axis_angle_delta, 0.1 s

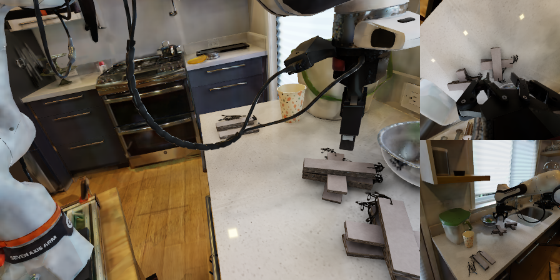R 618 -286 116, 0 0 -100, 85 53 0, 64. Camera 241 -516 369, 33 80 -49, 87 -46 -17

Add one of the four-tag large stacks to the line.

position: -0.3 0.4 -2.0; gripper: 6.3
